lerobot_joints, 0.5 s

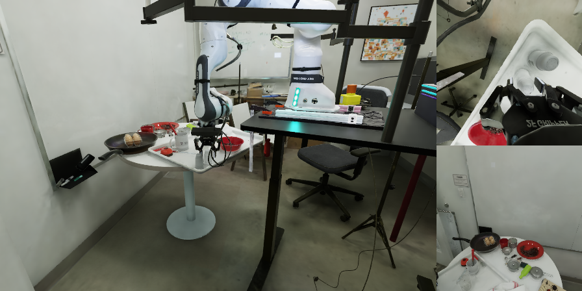R joints 27 65 6 -121 42 188 54, 389 184 43, 0 -1 -100, 91 41 0, 57. Camera -173 1008 473, 49 -80 -35, -86 -52 -1
{"j1.pos": 26.7, "j2.pos": 65.1, "j3.pos": 5.9, "j4.pos": -121.1, "j5.pos": 42.5, "j6.pos": 188.0, "j7.pos": 53.6, "grip.pos": 68}

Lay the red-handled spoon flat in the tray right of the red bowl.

{"j1.pos": 26.1, "j2.pos": 64.9, "j3.pos": 6.4, "j4.pos": -121.5, "j5.pos": 42.2, "j6.pos": 188.1, "j7.pos": 53.1, "grip.pos": 67}
